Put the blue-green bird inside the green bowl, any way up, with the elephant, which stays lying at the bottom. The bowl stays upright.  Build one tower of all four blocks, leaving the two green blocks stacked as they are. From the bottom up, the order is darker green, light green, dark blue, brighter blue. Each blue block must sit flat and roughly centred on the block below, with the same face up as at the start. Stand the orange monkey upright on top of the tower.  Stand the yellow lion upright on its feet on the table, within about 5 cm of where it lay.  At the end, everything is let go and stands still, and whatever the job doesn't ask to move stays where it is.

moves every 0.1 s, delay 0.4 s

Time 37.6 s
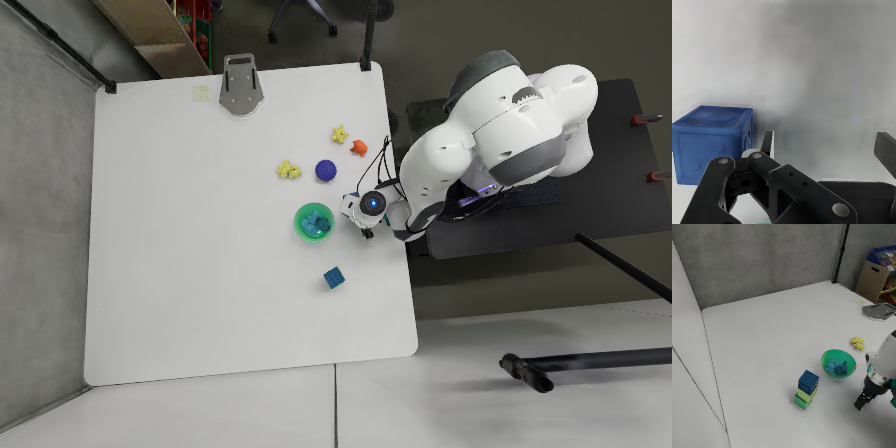C581 R525775292500600500528500404087e570609309

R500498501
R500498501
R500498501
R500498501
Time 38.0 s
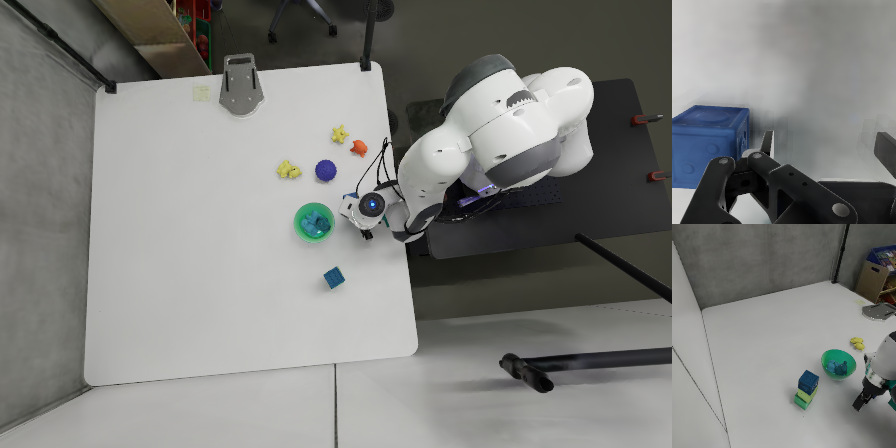C581 R525775291500600500528500404087e569610308

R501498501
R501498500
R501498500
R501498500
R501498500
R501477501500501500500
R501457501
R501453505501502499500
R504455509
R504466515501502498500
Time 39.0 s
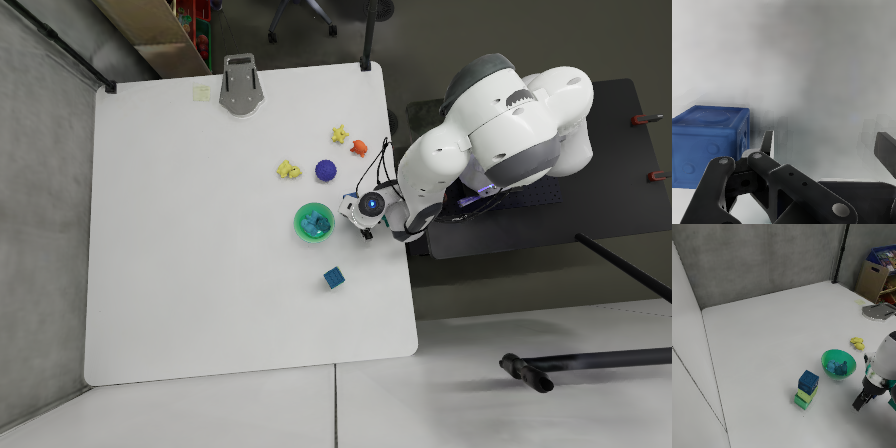C581 R524775291499600499528500404087e571608309

R504477519501502498500
R499488531501502498500
R494494540502501498500
R494497537502500497500
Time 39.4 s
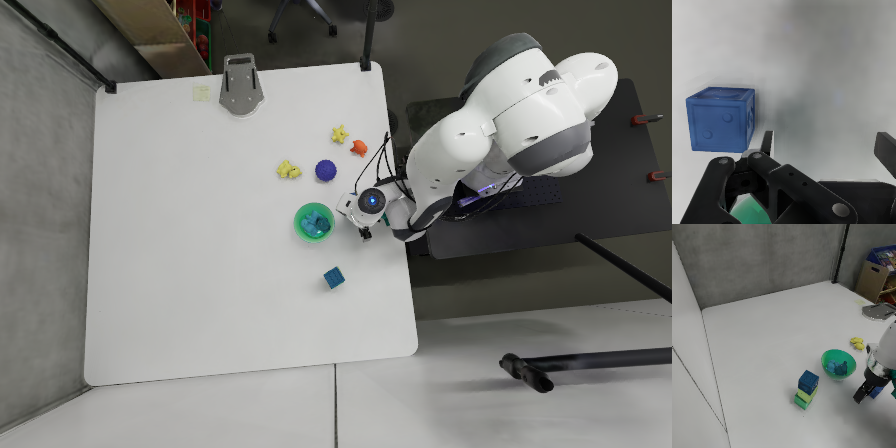C581 R522763291498600499526499404087e576602312

R491499540502500497500
R489500541
R490500534
R491503527
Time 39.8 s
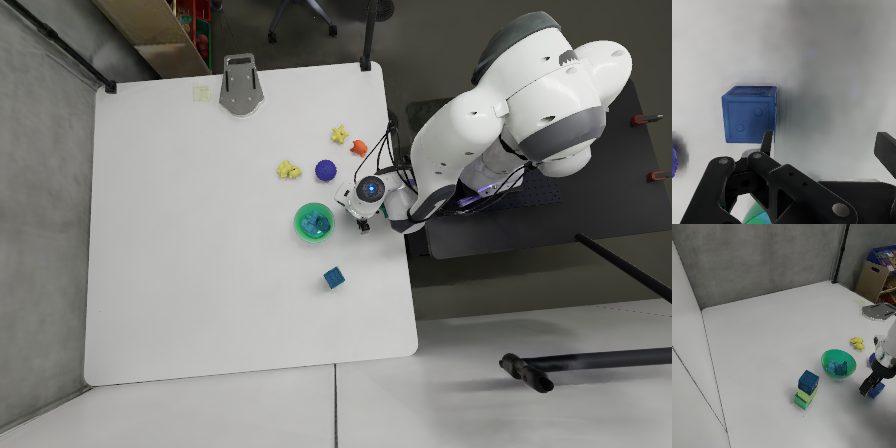C581 R520760300498600499523499403087e578599317

R493506519501498498500
R495512513
R496518510
R497526507
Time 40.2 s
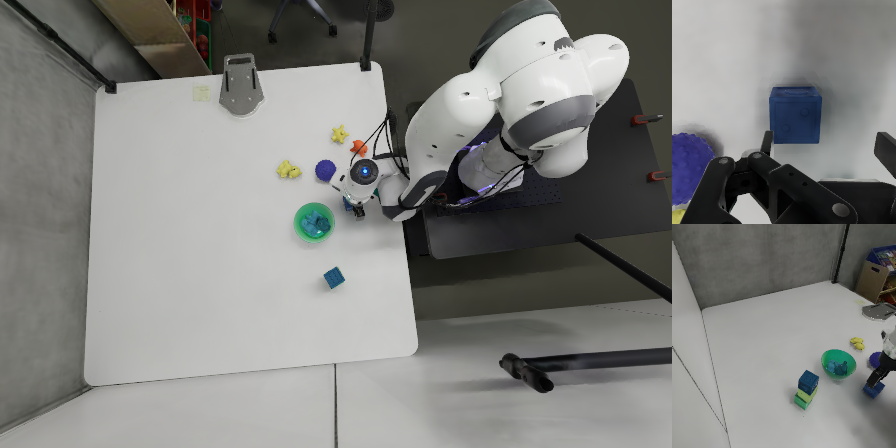C581 R517760311498600499521500402087e577599321

R497531505
R496531503
R496529501
R496526501
